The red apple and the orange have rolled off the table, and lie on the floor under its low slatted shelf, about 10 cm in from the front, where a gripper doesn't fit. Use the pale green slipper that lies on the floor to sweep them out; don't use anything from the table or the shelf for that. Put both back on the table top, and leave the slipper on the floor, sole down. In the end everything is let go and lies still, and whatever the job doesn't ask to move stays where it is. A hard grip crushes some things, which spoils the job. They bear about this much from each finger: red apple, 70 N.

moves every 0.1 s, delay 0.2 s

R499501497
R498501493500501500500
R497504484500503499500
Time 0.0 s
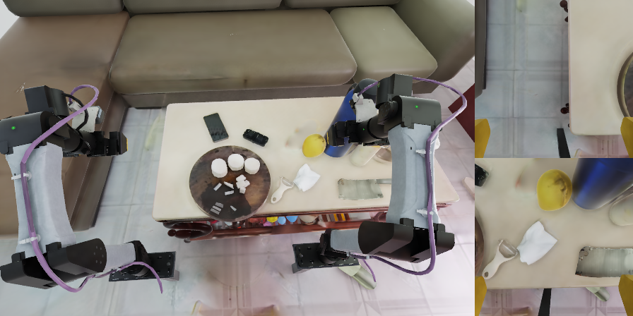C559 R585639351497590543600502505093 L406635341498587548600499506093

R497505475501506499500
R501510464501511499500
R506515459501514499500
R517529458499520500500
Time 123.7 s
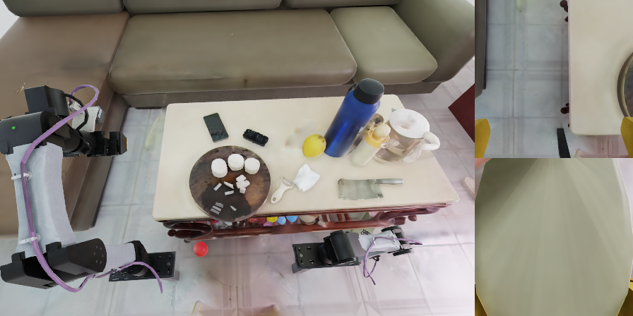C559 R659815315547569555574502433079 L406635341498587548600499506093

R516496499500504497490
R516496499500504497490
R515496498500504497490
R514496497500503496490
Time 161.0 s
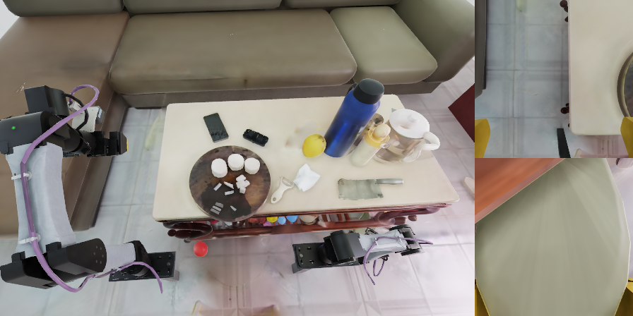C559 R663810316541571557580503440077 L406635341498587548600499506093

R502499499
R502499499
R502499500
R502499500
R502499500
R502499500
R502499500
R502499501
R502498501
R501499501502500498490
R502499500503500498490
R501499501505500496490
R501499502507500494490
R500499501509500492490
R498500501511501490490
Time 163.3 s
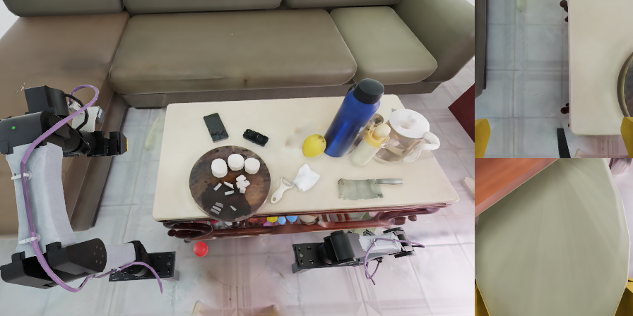C559 R662811316548563561576503436077 L406635341498587548600499506093

R498498498502503494490
R498498498502502494490
R498498497501502494490
R499498498501502495490
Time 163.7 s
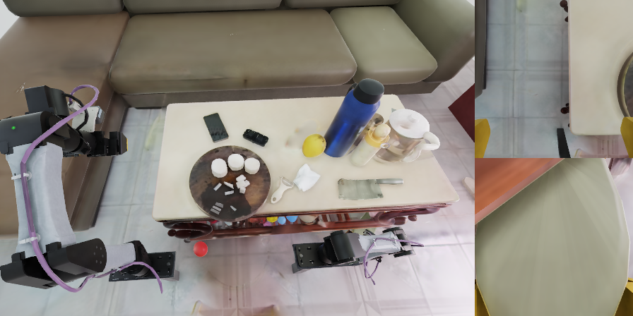C559 R662811317549562561576504435077 L406635341498587548600499506093

R500498498501501496490
R502498499
R502498499
R503499500
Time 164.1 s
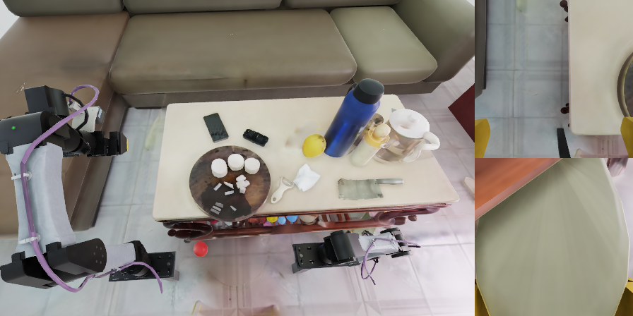C559 R661811316552560560575503433077 L406635341498587548600499506093

R503499500
R503499500
R502499500
R502499499
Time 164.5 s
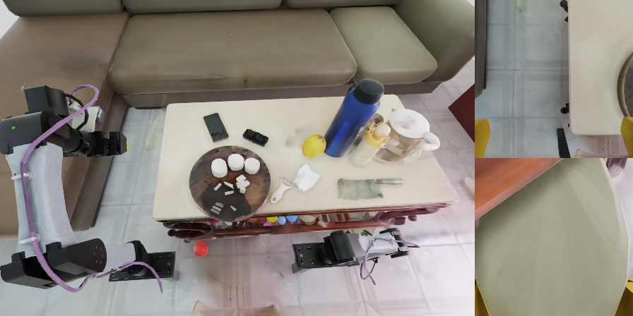C559 R661811316553560560574502433077 L406635341498587548600499506093

R502499499
R500499497
R497499495499500501490
R488500490498500502490
R480500486497500503490
R474499474495500503490
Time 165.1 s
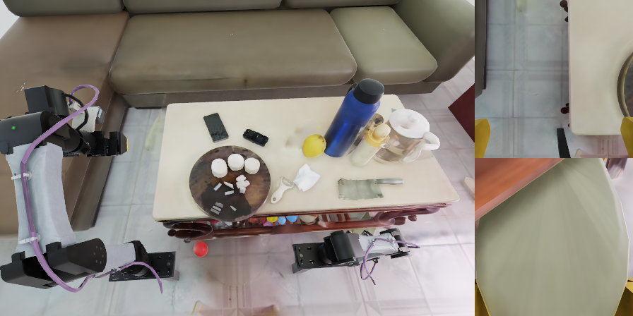C559 R661810316553559561575502434077 L406635341498587548600499506093

R471498464494500503490
R472498454495499503490
R475498449496498503490
R483499443496499503490
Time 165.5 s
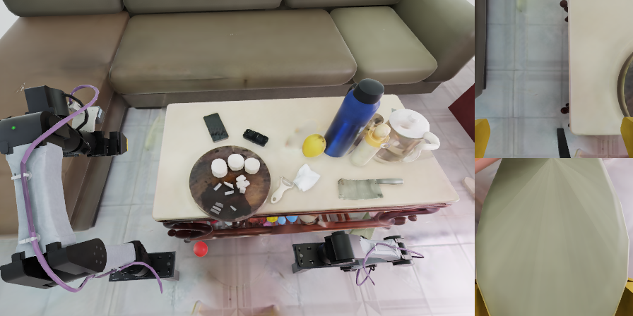C559 R654811309552562559574502433077 L406635341498587548600499506093

R491500440496500503490
R493497450499495502490
R486497465504490503490
R474502480509488506490
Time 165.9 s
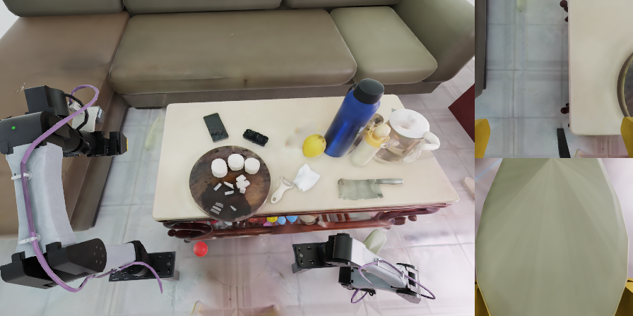C559 R650812286559566548565497424077 L406635341498587548600499506093

R468504489513489507490
R473502496515489505490
R479500496515490504490
R484501501515491503490
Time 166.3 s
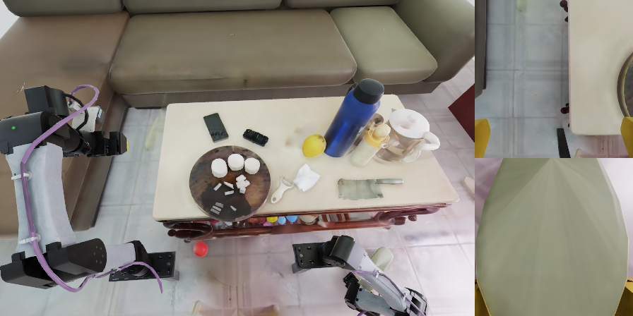C559 R652813264562566542563490423076 L406635341498587548600499506093

R485503506516492503490
R482506519518492504490
R477511532520492504490
R471512546522492506490
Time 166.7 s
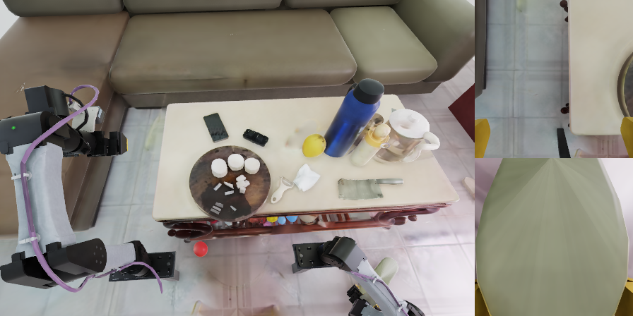C559 R655814250565564542564485425076 L406635341498587548600499506093

R468510552522493507490
R468506552522494509490
R469505550520494509490
R470505548520495509490
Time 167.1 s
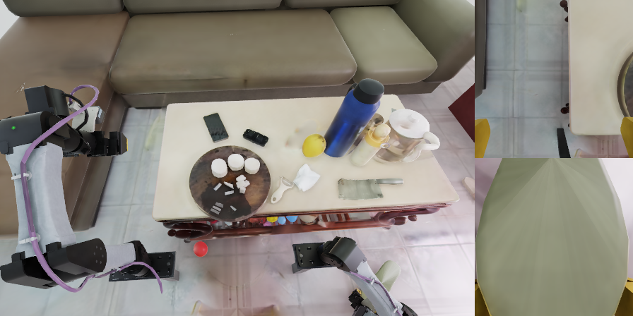C559 R656816247566560544565483426076 L406635341498587548600499506093

R472504547519495509490
R472504546519495509490
R474503543518496509490
R477502535515497509490
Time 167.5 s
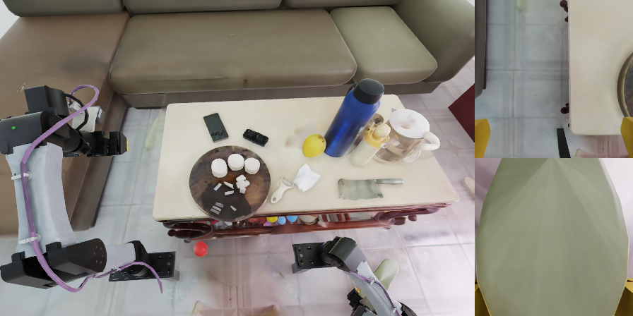C559 R655817250565559547566485426076 L406635341498587548600499506093

R483500525512498508490
R488499518509499507490
R492499513507499506490
R495499509506499505490
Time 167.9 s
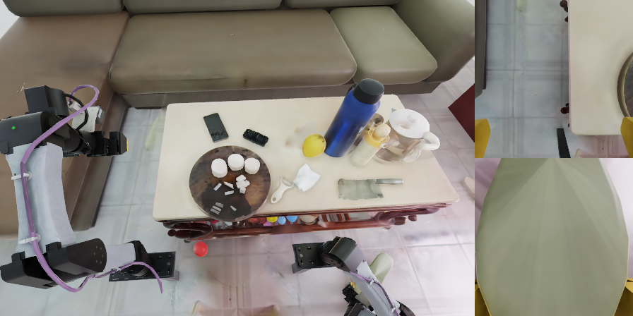C559 R650818256562557553568493427076 L406635341498587548600499506093

R498499505504500503490
hold
R502499498
R503499497
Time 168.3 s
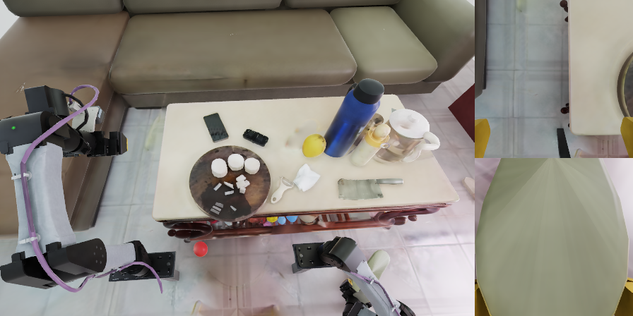C559 R648818259559557557569501428076 L406635341498587548600499506093

R503499497
R502499498
R502499498
R502499498
R502499498
R502499498
R502499498
R502499498499500499518
R502499498499500499518
R502499497499500499515
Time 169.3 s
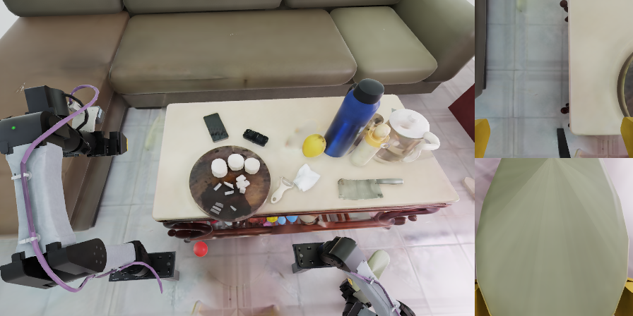C559 R648818259559557557569502427077 L406635341498587548600499506093

R502500497
R502500497
R501500497
R506493488497500498500
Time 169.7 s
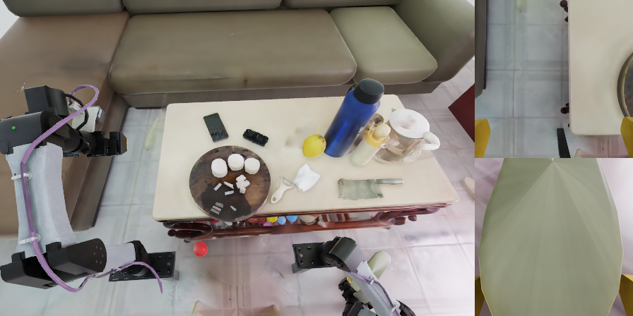C559 R648817259559557557569502427092 L406635341498587548600499506093

R510486479495500497500
R503478475496500497500
R497472472496499497500
R493466474498501502500
R491462482502502508500
R504464496506503515500
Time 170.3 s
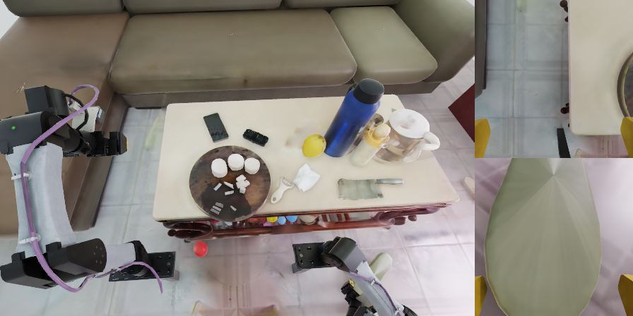C559 R649813256560557556569499427092 L406635341498587548600499506093

R517469502508504520500
R533477510510506525500
R542482517511507528500
R549487522513511531500
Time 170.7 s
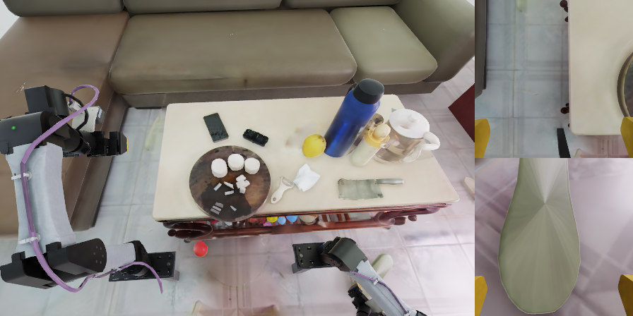C559 R652800253557560557566508425092 L406635341498587548600499506093

R552491525514514533500
R557496525513517534500
R559498526512519534500
R556501531511522535500
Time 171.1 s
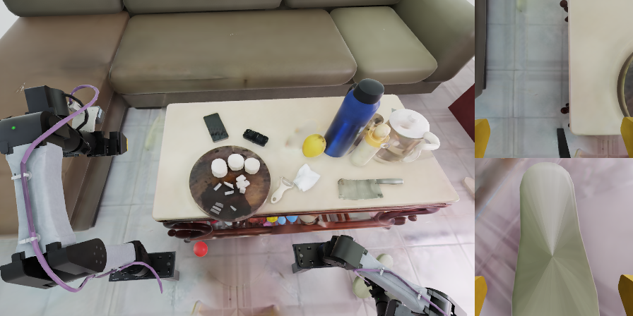C559 R664797263543565563560531426092 L406635341498587548600499506093

R549506536511523536500
R536514540511525536500
R524522541510525536500
R513524535508524534500
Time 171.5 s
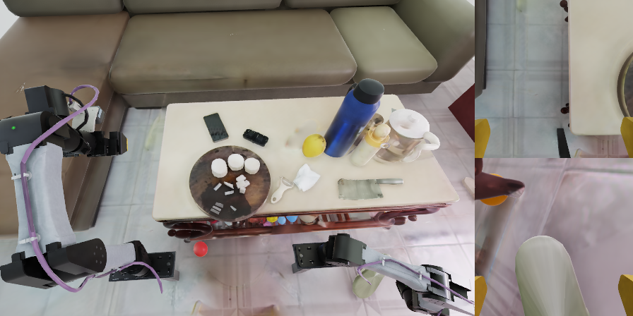C559 R691793277535568564538552424092 L406635341498587548600499506093

R513521529506523530500
R512515519503520524500
R512512513501518519500
R506512507499514515500
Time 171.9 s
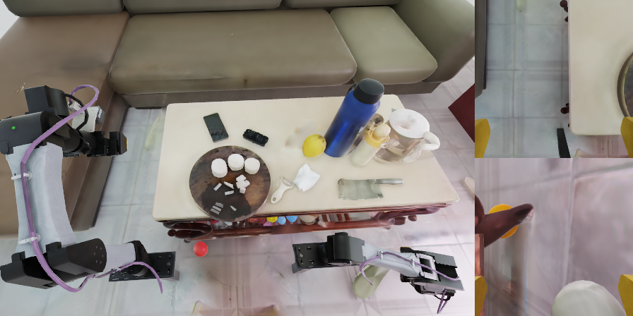C559 R699795290529570565512565425092 L406635341498587548600499506093

R501514503498511512500
R495516498497507509500
R493516495497505507500
R493515494496503505500
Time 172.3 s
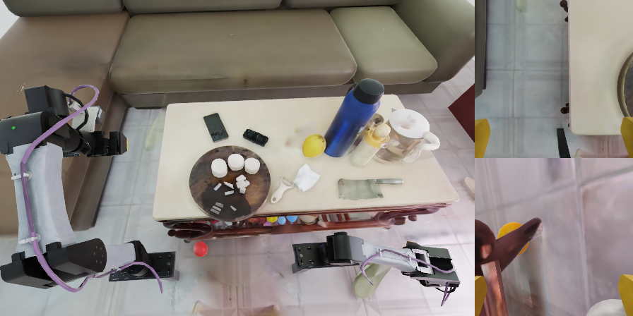C559 R705794296528572564494568427092 L406635341498587548600499506093

R494514494496502503500
R495514494496502502500
R495513494496502502500
R496512494496502502500
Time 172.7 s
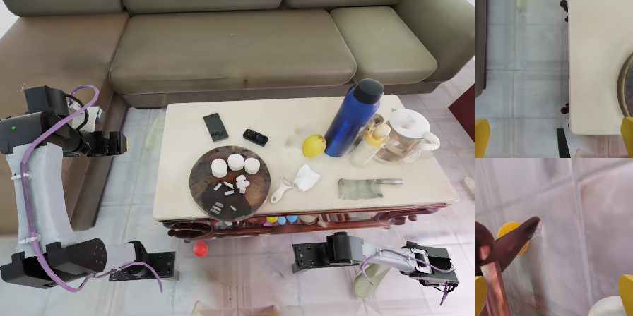C559 R704795296527573563489568427092 L406635341498587548600499506093

R498507496497501501500
R501502497
R502499498
R502498499
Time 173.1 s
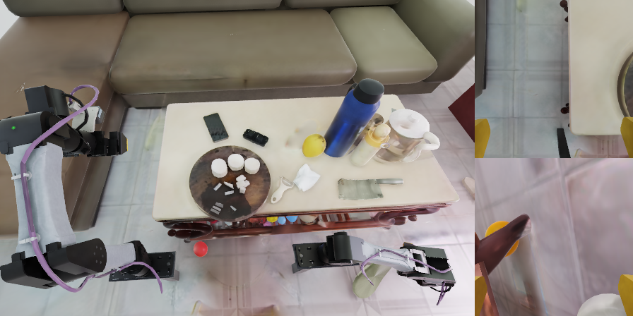C559 R702798295526575561487565425092 L406635341498587548600499506093

hold
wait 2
R499499500500498500500
R498499499499497499500
R495499499496493498500
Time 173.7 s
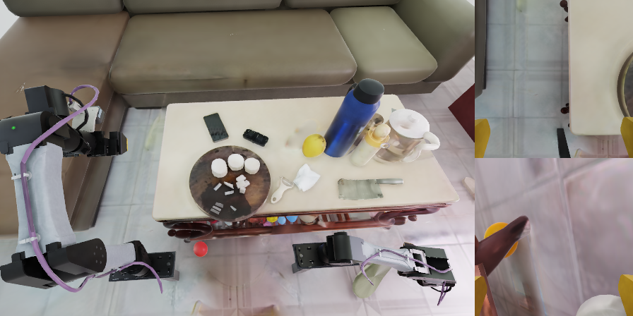C559 R703798294526576560487564425092 L406635341498587548600499506093

R491501499494490498500
R486501497490485498500
R483500495487481497500
R479498494484476497500
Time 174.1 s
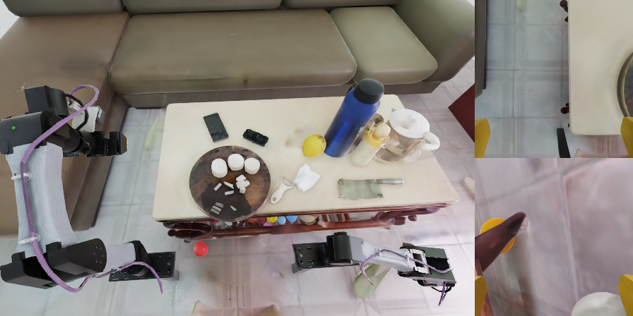C559 R702799294525576560490563423092 L406635341498587548600499506093

R480493493482471496500
R486485492481467494500
R492480491480464492500
R492480490480463493500
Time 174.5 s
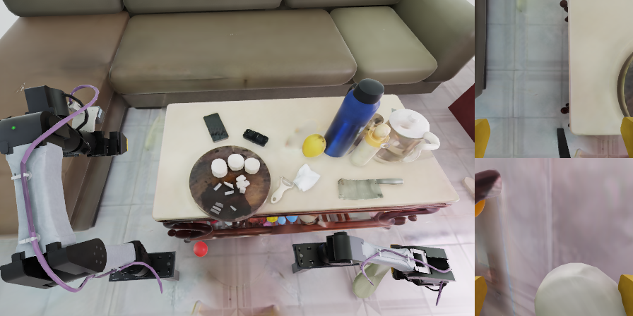C559 R691804292512585552508552415092 L406635341498587548600499506093

R490483489480463494500
R488486489482466496500
R488487490483469498500
R492486491486474498500
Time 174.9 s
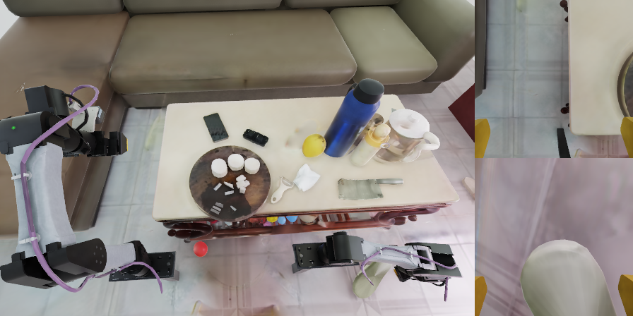C559 R688802289503591541536537414092 L406635341498587548600499506093

R496485492488478498500
R501483494491483498500
R505482495494487498500
R506482497496492499500
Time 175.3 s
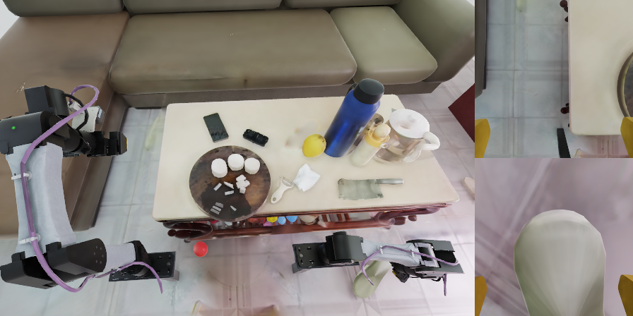C559 R683803286495596528558526422092 L406635341498587548600499506093

R506482499497494499500
R506482500498496499500
R507482501499497499500
R508482501499497499500
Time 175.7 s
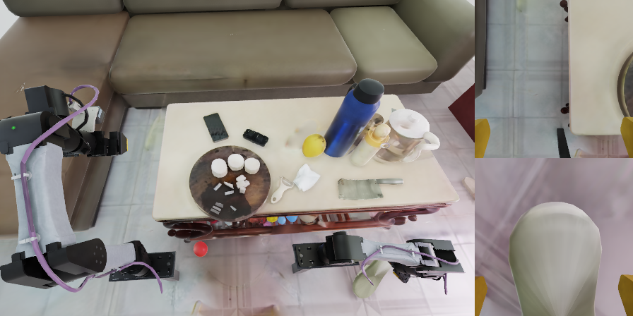C559 R682803285494597524564522426092 L406635341498587548600499506093

R509484501
R506490501
R500497501
R494503500
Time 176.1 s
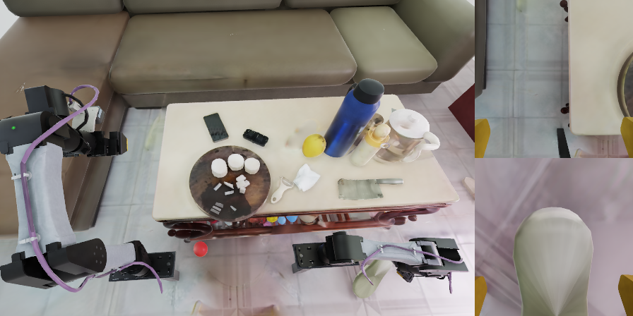C559 R684799285495597523566520428092 L406635341498587548600499506093

R493504500
R495504500
R497503500
R498503500
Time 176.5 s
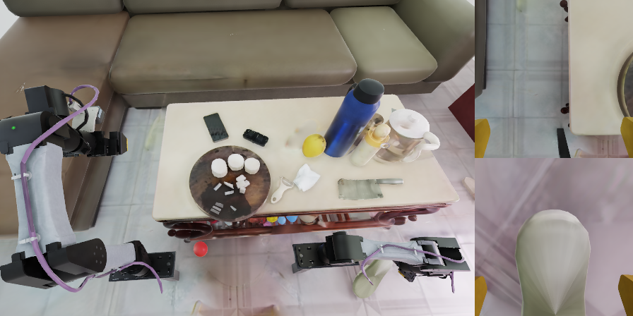C559 R685798285495597522567520428092 L406635341498587548600499506093

R498503500
R498503500
R498503500
R498503500
R498506501
R498509501
R498516502499500501500
R497524504
R495533506498501502500
R490537508497501504500
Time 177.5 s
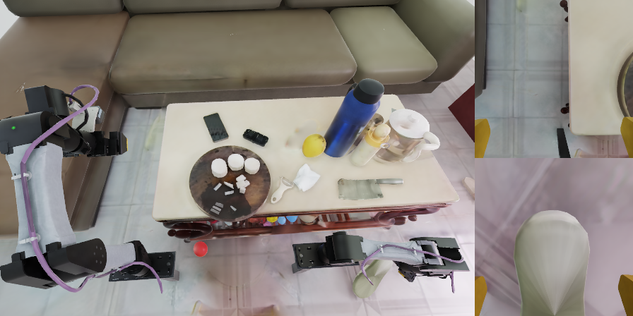C559 R685798285495597522567520428092 L406635341498587548600499506093

R489536507497501504500
R489531506497502504500
R490524503498503504500
R492518502498503504500
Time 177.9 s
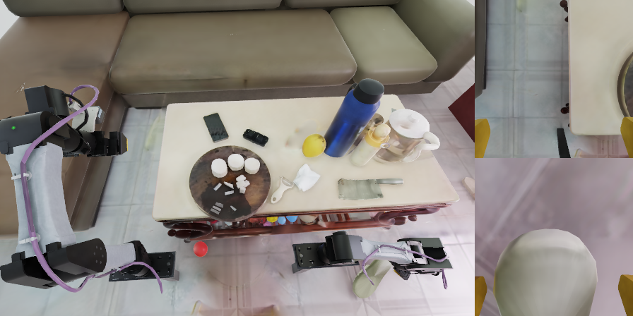C559 R686808287495598520568518429092 L406635341498587548600499506093

R492513501499503503500
R491510501499502503500
R490508501499502503500
R492508501499502503500
